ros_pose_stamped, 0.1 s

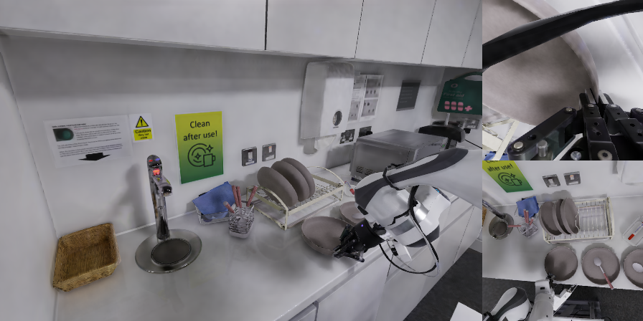R 438 8 28, 54 17 -82, -66 69 -29, 6. Camera 142 627 555, 75 -58 -33, -61 -79 0
pose: {position: {x: 0.4382, y: 0.0084, z: 0.0276}, orientation: {x: -0.393, y: 0.869, z: -0.034, w: 0.297}}
gripper: {position: 0.0063}

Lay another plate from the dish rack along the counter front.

pose: {position: {x: 0.4371, y: 0.0005, z: 0.0265}, orientation: {x: -0.393, y: 0.870, z: -0.046, w: 0.294}}
gripper: {position: 0.0001}
